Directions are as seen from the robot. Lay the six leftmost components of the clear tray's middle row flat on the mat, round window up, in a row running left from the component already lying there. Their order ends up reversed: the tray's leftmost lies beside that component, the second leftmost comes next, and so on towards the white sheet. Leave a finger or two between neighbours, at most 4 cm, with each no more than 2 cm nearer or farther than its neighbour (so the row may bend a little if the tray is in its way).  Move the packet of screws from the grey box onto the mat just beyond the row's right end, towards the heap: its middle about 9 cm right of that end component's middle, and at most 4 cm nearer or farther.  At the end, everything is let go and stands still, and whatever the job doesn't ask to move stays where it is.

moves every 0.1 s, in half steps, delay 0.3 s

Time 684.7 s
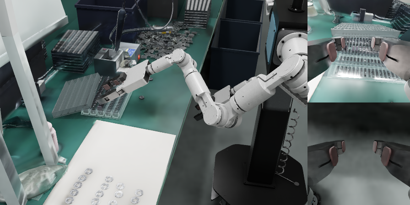C536 R576900771427567515519499598101e710772723 L438775644418556514514496599101e564746562 E500528

hold
L498504498500500498500
L495506497499500494500
L496504499501500494500
L496500501501500494500
L496500501498500492500
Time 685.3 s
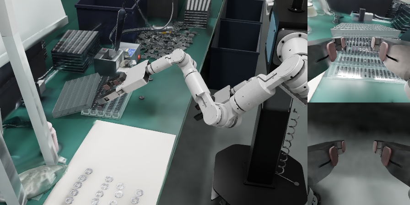C536 R576900771427567515519499598101e710772723 L437775644419557514515497599101e564745563 E500528

L494500503498500492500
L494500501501500494500
L496498501501498494500
L496500501
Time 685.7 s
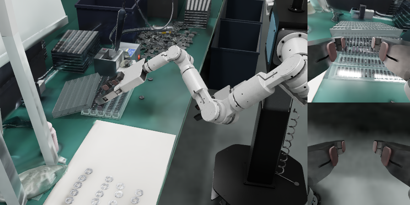C536 R576900771427567515519499598101e710772723 L436775644422562514515497599101e562742564 E500528

L496500503e488486492
L498502500e489488488
L496502499
hold
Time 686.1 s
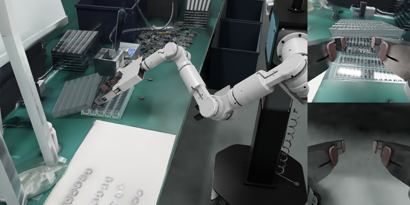C536 R576900771427567515519499598101e710772723 L436776644424564513514496599101e560739566 E500528

hold
L502500498
L504498497
hold
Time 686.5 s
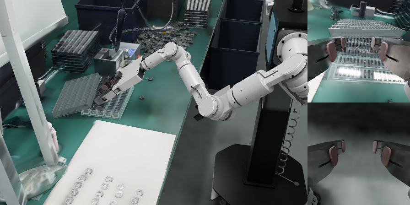C536 R576900771427567515519499598101e710772723 L435776644424564513514496599101e559737565 E500528

hold
L498500500
L496504501
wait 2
L502498500
